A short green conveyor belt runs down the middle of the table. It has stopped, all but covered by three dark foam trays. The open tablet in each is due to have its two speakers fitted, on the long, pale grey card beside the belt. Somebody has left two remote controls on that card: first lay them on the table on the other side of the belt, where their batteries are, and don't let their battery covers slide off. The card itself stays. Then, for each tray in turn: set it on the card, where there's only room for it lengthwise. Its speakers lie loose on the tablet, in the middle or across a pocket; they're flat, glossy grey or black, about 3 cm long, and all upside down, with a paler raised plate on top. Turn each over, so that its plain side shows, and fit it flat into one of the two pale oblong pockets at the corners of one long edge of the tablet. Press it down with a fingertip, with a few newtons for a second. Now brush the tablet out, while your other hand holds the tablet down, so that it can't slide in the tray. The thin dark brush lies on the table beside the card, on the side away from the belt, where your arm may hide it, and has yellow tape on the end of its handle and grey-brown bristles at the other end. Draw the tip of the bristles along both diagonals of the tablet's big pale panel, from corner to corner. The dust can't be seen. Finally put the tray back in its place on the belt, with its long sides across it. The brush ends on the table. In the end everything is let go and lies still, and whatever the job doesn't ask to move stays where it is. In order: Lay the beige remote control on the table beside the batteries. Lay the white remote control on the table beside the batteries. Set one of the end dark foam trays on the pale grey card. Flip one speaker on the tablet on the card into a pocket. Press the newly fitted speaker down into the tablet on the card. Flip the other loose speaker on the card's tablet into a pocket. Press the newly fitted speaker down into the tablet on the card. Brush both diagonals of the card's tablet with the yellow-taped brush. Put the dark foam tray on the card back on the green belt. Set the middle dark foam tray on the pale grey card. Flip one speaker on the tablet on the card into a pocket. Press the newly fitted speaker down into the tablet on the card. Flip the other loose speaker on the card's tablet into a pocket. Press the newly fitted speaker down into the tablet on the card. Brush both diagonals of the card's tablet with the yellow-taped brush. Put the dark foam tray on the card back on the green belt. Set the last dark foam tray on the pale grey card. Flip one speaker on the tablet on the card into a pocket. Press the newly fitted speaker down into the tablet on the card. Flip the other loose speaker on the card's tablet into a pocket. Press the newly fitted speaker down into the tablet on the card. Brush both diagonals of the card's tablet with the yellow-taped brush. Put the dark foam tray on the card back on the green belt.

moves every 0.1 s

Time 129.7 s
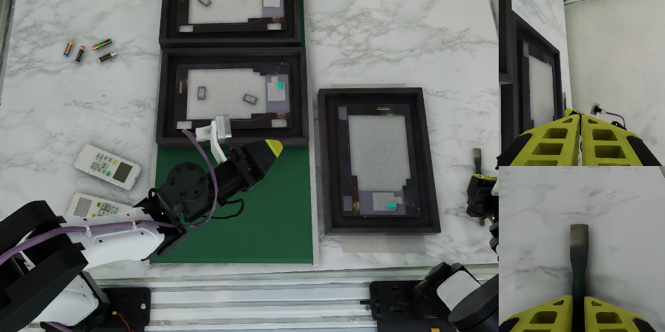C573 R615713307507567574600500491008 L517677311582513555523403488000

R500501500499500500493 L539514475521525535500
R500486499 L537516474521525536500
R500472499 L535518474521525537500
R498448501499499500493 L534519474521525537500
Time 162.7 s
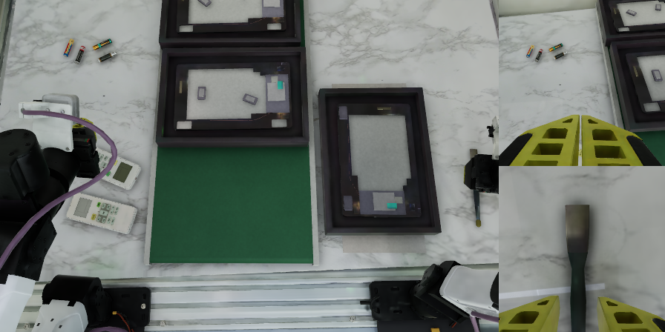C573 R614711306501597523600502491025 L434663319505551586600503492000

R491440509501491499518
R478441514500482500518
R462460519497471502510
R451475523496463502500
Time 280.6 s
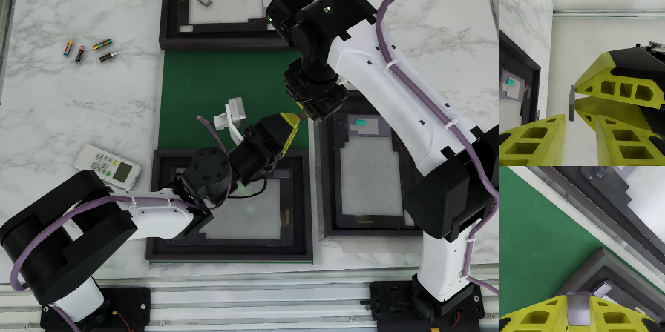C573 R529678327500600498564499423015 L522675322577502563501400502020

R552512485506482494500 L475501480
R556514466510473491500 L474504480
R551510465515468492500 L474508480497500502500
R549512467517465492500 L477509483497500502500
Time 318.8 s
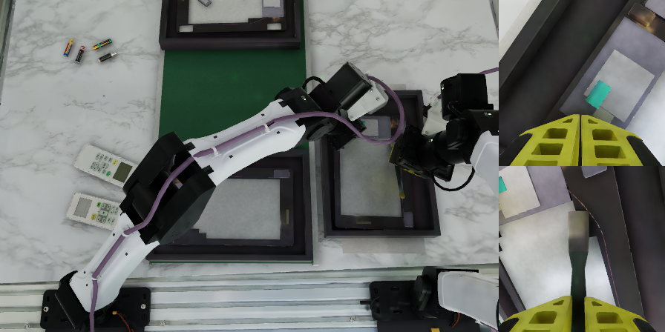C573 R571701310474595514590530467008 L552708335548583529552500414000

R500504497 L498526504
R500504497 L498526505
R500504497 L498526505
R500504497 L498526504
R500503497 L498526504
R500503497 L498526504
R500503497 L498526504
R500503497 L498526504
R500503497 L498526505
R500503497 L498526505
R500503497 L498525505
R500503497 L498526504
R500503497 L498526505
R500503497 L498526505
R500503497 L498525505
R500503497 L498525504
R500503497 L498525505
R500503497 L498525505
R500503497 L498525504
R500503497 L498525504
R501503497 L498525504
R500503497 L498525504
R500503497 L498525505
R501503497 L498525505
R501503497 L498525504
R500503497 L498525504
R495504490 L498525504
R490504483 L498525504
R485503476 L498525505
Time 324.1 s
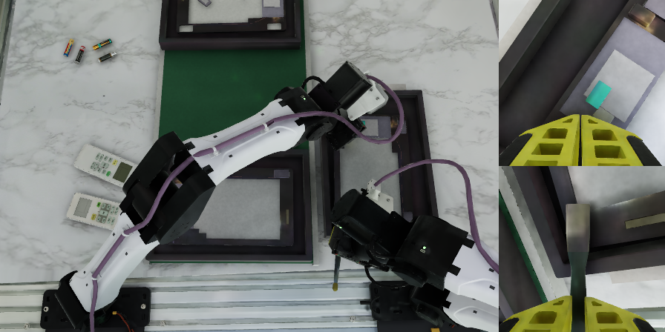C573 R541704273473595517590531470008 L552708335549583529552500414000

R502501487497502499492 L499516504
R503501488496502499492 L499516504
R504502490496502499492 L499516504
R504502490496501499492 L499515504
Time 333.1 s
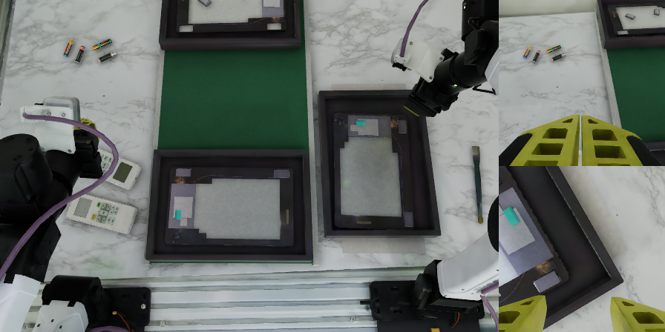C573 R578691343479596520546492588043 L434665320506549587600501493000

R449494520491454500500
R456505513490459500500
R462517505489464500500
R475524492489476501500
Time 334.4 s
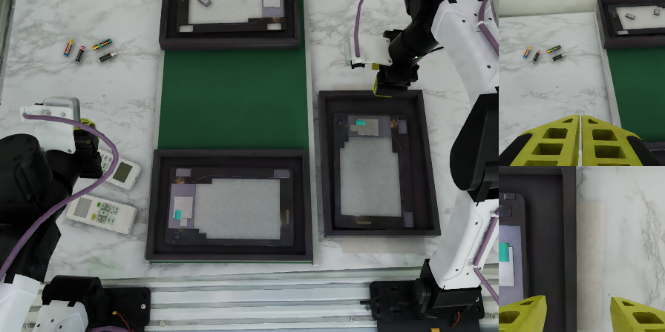C573 R563698352476597503499497600043 L434665320506549587600501493000

R497502492496499502500
R499502494497500501500
R500501497
hold
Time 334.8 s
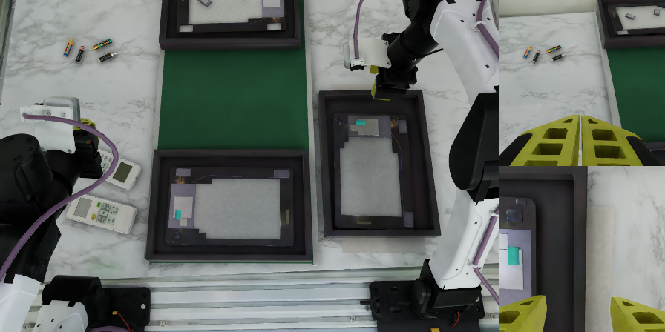C573 R563698350475597500499500600043 L434665320506549587600501493000

hold
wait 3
R502508503
R503516505
R504522506
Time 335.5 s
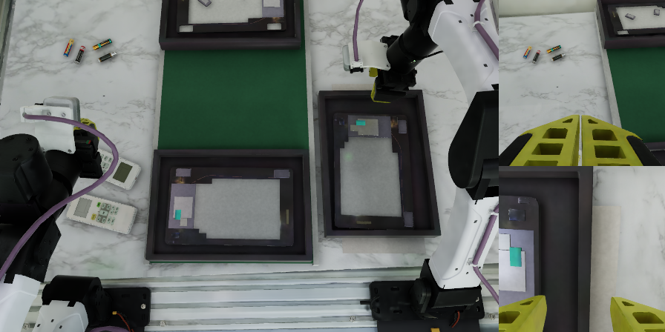C573 R563701349475597497499503600043 L434665320506548587600501493000

R504523509
R503515511504500500500
R502511512505500500500
R502509511505500500500
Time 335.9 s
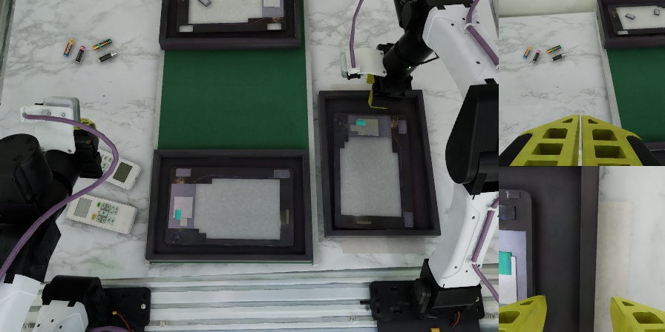C573 R563706349475597495498505600043 L434665320506549587600501493000

R503510510505500500500
R503510509504500500487
R503510508504500500487
R503509508505500500492
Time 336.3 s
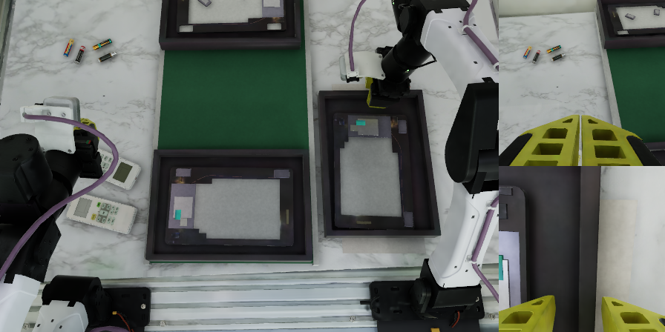C573 R563708349475597495498505600031 L434665320506548587600501493000

R503510506504501500500
R503507507505501500500
R502503509505501500486
R502500509505501500486
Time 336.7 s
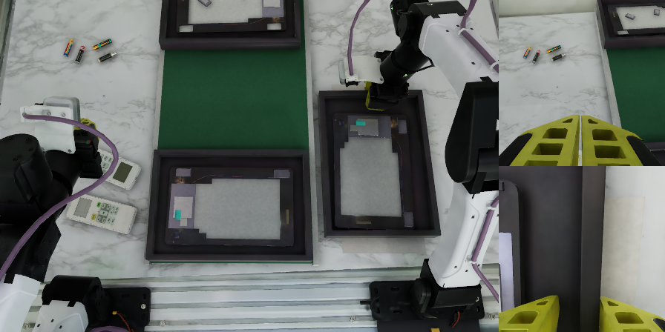C573 R563711349475597496498503600022 L434665320506548587600501493000

R503499507504500500491
R503499503
R503499503
R502499503
R502499503
R502499503
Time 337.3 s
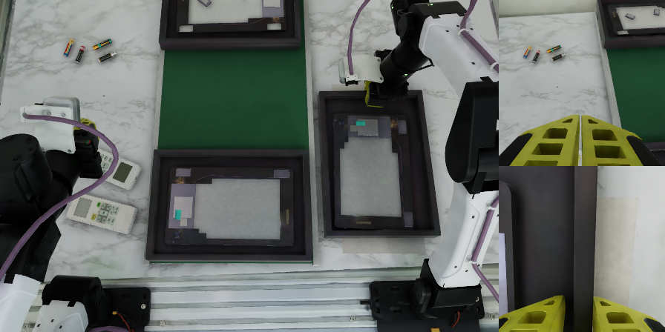C573 R563711350475597497498502600018 L434665320506548587600501493000

R502498503
R502498503
R502498503
R502498503
R502498503
R502498503
R502498503
R502498502
R502498502
R502498502
R502499502
R502499501
R502499501
R502499501
R501499501
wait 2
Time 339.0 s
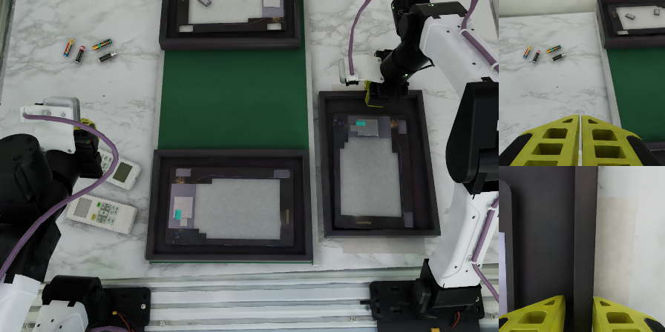C573 R563711350474597498498502600018 L434665320506548587600501493000

R501499501500501500482
R500499501500501500482
R499500498499500500490
R499500498499500500490
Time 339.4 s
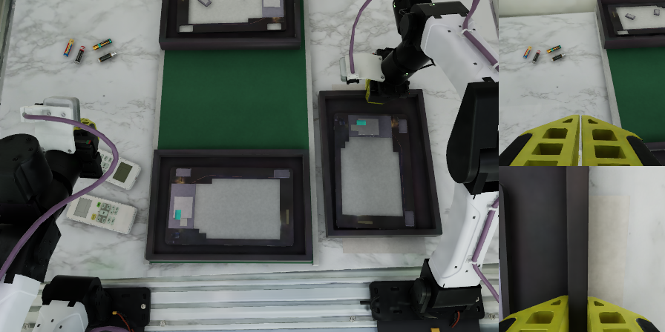C573 R563711351474597499499500600011 L434665320506548587600501493000

R499500498499500500490
R499500498
R499500498
R499492498501500500490
R498485498503500500490
R498478499505500500490
R498471499507500500490
R498466499504499501490
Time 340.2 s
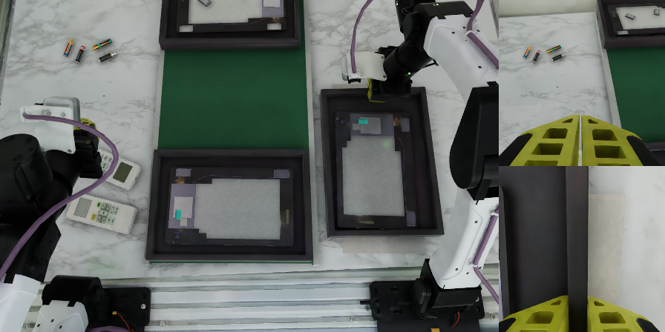C573 R564708351476597503499497600011 L434665320506548587600501493000

R497464499501499501490
R496465497495500502490
R495465493490500502490
R494472485484501503490
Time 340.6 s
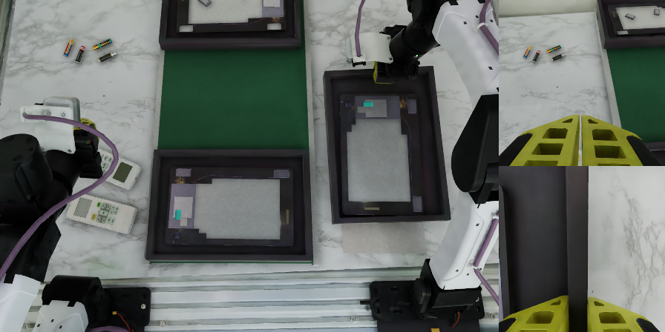C573 R564696357477597510498489599011 L434665320506548587600501493000

R494484477479501503490
R495499472478501503490
R495504471480501503490
R495504473484501503490
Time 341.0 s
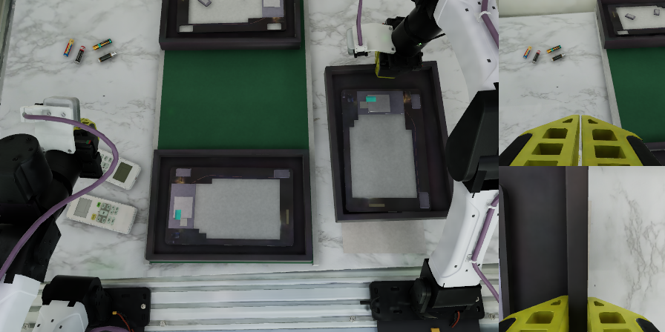C573 R564693356477597502497497600011 L434665320506548587600501493000

R494501478487501503490
R494501481489501503490
R494501482489501503490
R494501483490501503490
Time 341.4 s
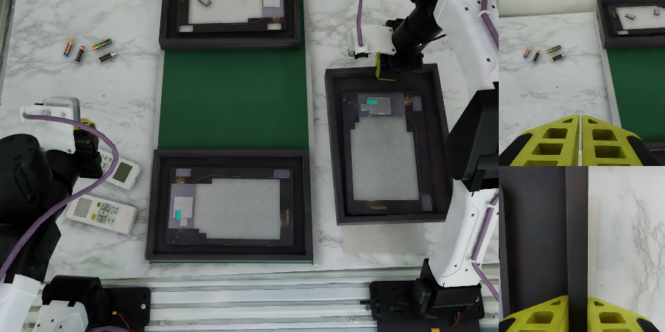C573 R565693354477597500497499600011 L434665320506548587600501493000

R494501484491501503490
R495500486492501503490
R495499489494501502490
R497499493496501502490
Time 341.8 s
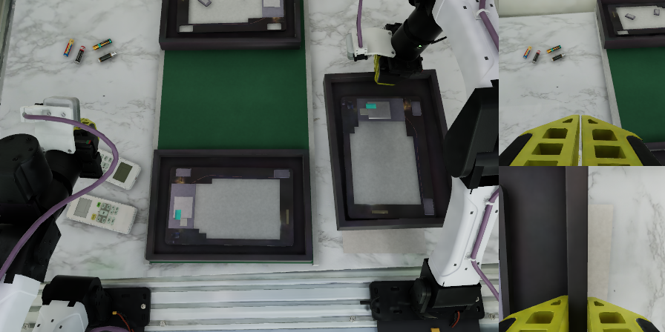C573 R564694351475597493497506600011 L434665320506548587600501493000

R498500496
R499500498
hold
hold
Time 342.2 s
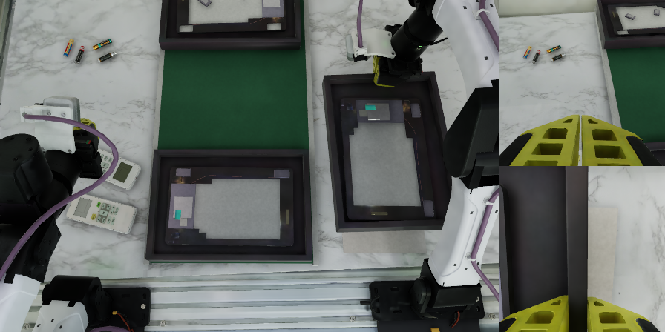C573 R563694350475596492498508600011 L434665320506548587600501493000

hold
hold
hold
R500489502501501499490
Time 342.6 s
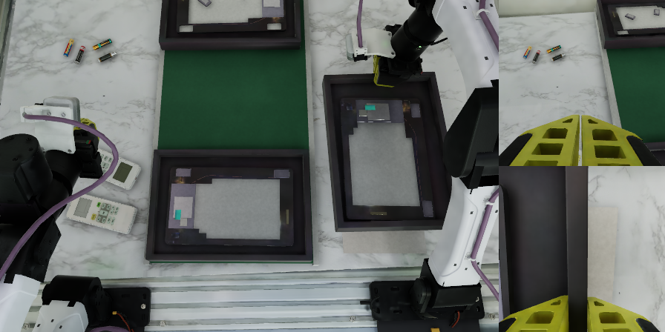C573 R563693350475596492498508600011 L434665320506548587600501493000

R500477503
R498474502501509499490
R496477498499516500490
R495486493497522500490
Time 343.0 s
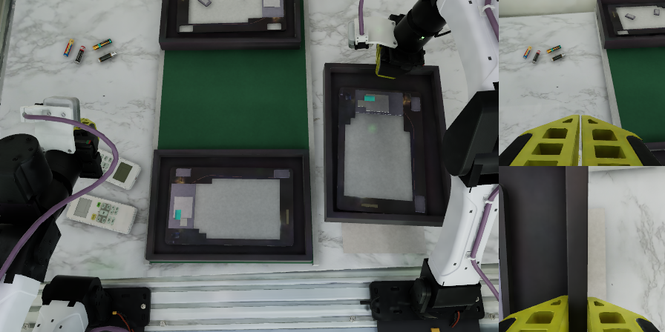C573 R563688352474596495508508599011 L434665320506548587600501493000

R492485492498525500490
R490484493500526500490
R488478498504526500490
R487474504508526500490
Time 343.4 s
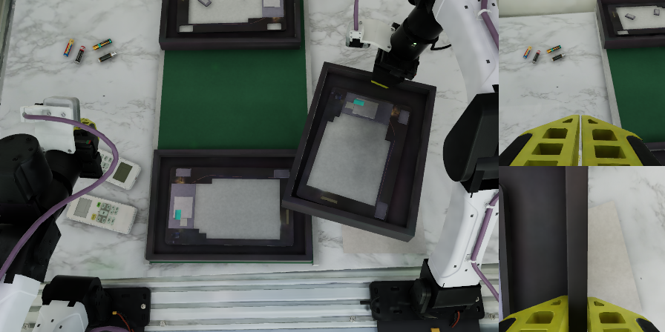C573 R561689348475596492532517593011 L434665320506548587600501493000

R488474508510527500490
R489477509510527500490
R490478510511527499490
R490479512511527499490
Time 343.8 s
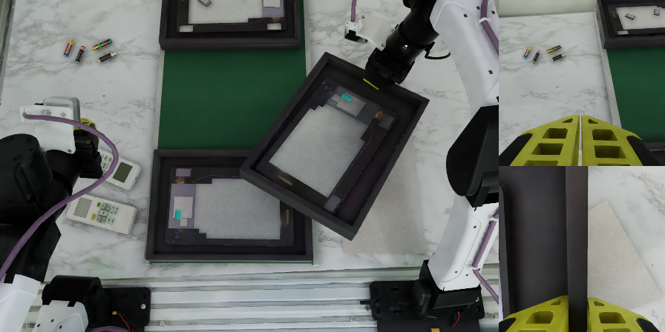C573 R559687346476597497556517581011 L434665320506548587600501493000

R489478513512526499490
R488478515513525500490
R488478515514525500490
R488478516514524501490
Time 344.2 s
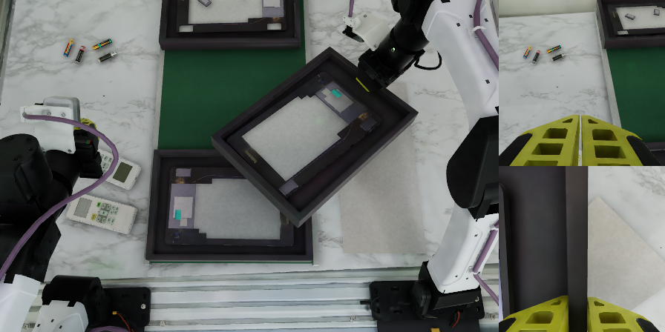C573 R556687344481598501575514564011 L434665320506548587600501493000

R488478518515524501490
R487478519516523502490
R486478520516523502490
R485477521517523502490
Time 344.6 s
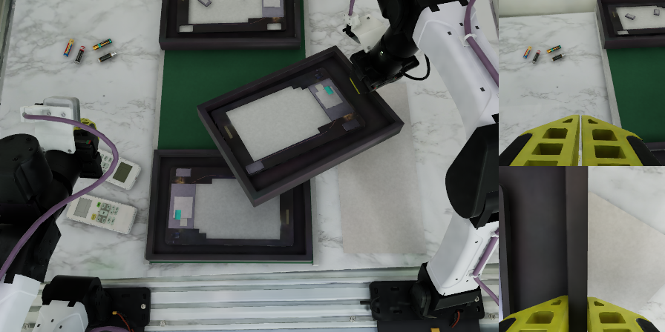C573 R554687343485599503589512545011 L434665320506548587600501493000

R485476522518523502490
R484476523518523502490
R483476524519523502490
R478478525519523502490
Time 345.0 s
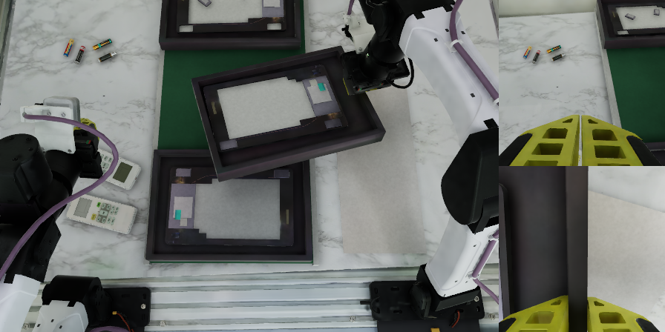C573 R552688342492600505597507524011 L434665320506548587600501493000

R473480525520524502490
R465484527520519503490
R460489529520515503490
R456494531520511504490
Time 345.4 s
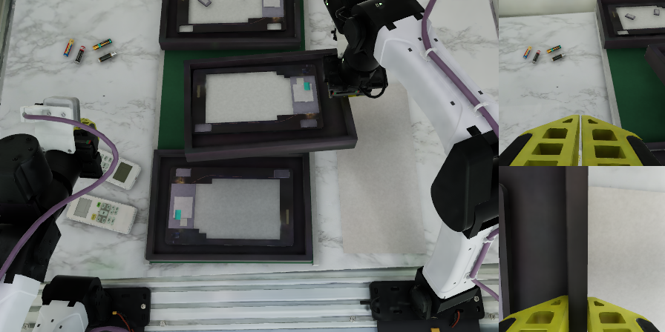C573 R544689340498600508600502507011 L434665320506548587600501493000

R454500533519509503490
R457503536518507504490
R461502538519505504490
R470492541520504505490
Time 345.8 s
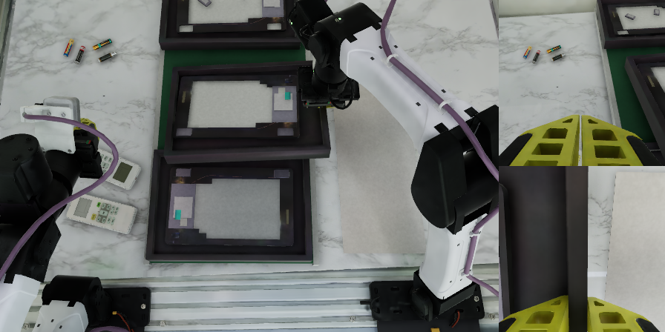C573 R536695337503600506600497501011 L434665320506548587600501493000

R476483542522502507490
R480479543522501508490
R481480541521500508490
R481480540520499507490
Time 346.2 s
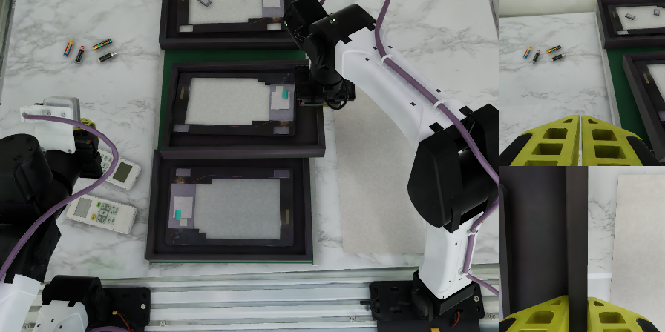C573 R535695338503600507600497499011 L434665320506548587600501493000

R481480539520499507490
R482482538519499507490
R483486533517499507490
R485488527514499506490
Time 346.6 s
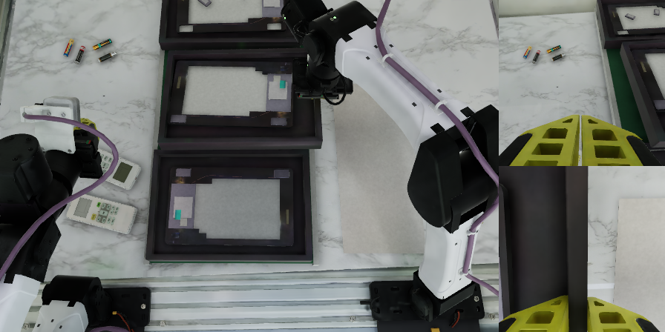C573 R533693343502599515600498499011 L434665320506548587600501493000

R487489523512499506490
R489490519510499505490
R491491516509499505490
R493492512507499504490
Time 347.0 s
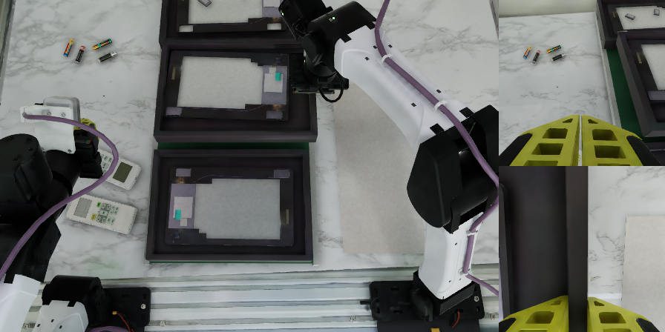C573 R531693347499598521600501499011 L434665320506548587600501493000

R495493508505499503490
R498494504503499502490
R499495501
R500495499
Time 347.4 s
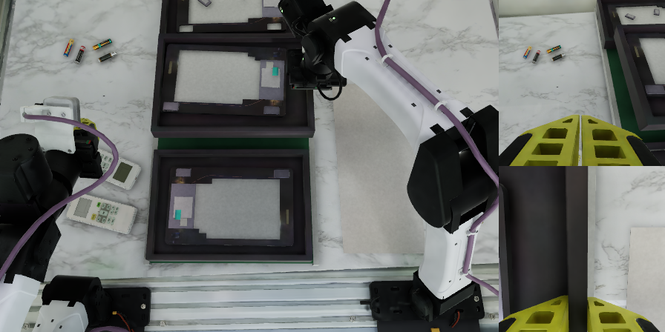C573 R530692349497597524600503500011 L434665320506548587600501493000

R501496499
R501497498
hold
R501502498
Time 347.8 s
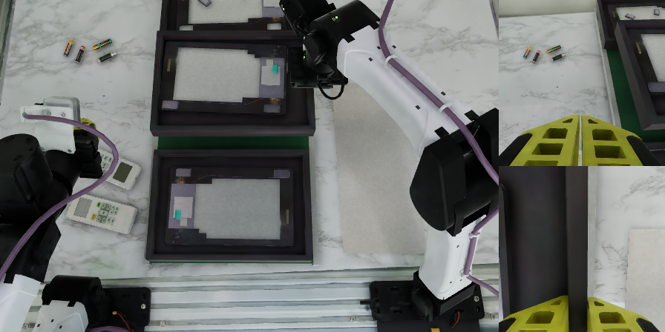C573 R530690349496597525600504500011 L434665320506548587600501493000

R500504498
R501504498
R500504498
R501504498
R501510498
R501516498498500499490
R501520499499500498490
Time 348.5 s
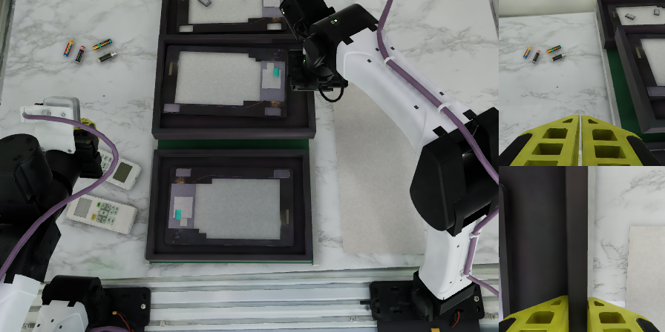C573 R530692348497597524600503500011 L434665320506548587600501493000

R500520501
R500522503
R500522503501500498490
R500517503
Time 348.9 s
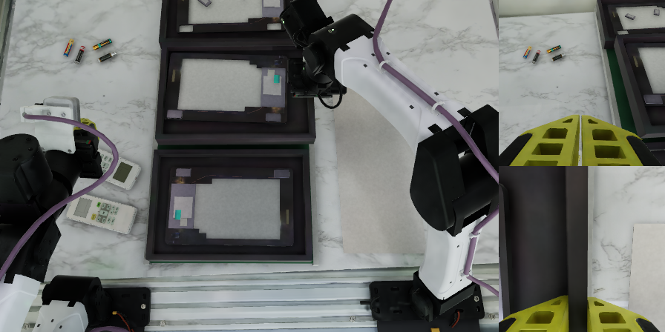C573 R531697347497597524600503500011 L434665320506548587600501493000

R499516504
R499515504500500497490
R500517503500500497490
R500518502499501496490
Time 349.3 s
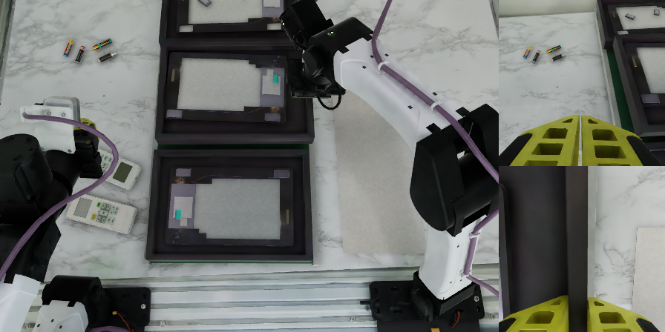C573 R530698348497597525600503500011 L434665320506548587600501493000

R500521501499501496490
R500522500498501495490
R501523500498501495490
R502522500498501495490
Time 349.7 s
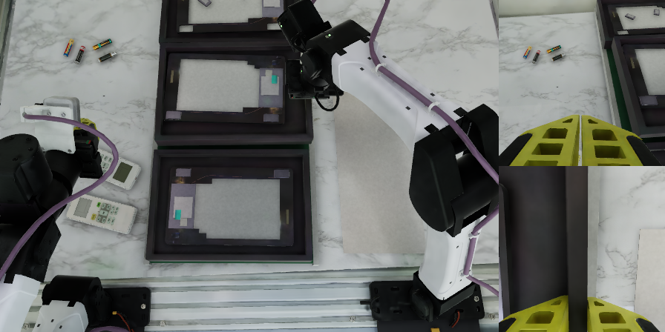C573 R530699348497596526600503501011 L434665320506548587600501493000

R502522500497501496490
R503522500497501496490
R502521500497501496490
R502521500497501496490
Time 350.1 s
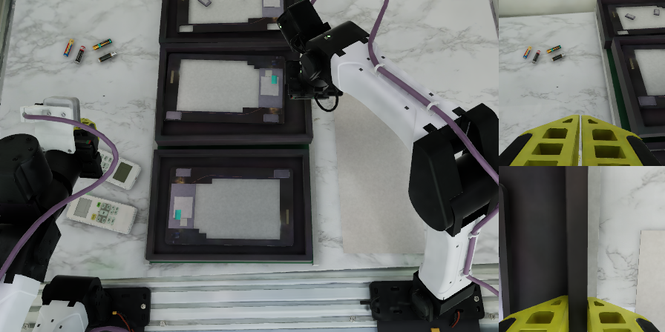C573 R530700349498596527600502501011 L434665320506548587600501493000

R502519499497501496490
R503514498498501497490
R502507498
hold
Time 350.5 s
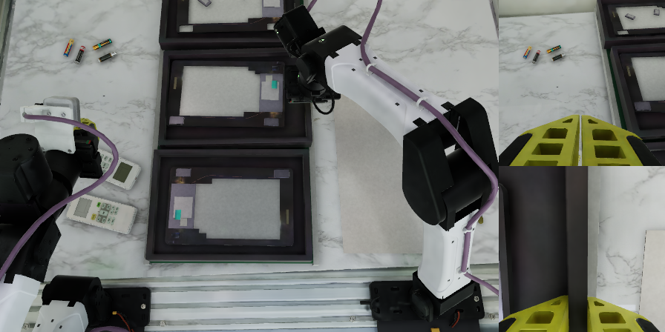C573 R530704349500597525600500501011 L434665320506548587600501493000

hold
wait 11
R501501499
R501504499
R501503499499500499514
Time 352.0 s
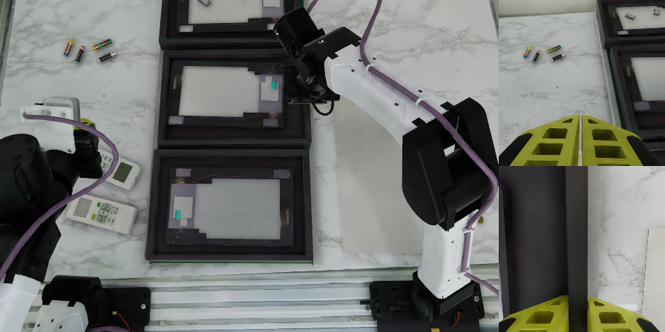C573 R530705348500597525600501500011 L434665320506548587600501493000

R501502500499500499512
R501502500499500499510
R502502499
R502503499
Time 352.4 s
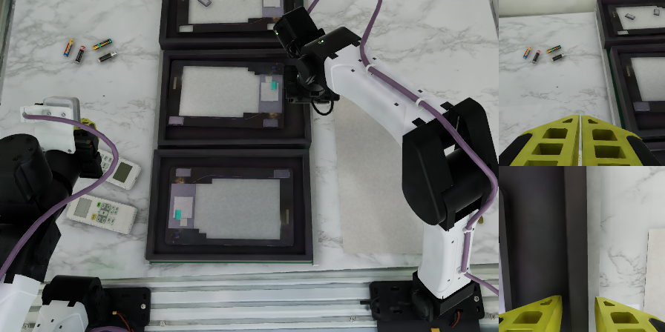C573 R529705349499597525600501498022 L434665320506548587600501493000

R502503498
R502503499
R502503499
R501494499
R501486499
R501477499
R503473496
R504462502500498498522
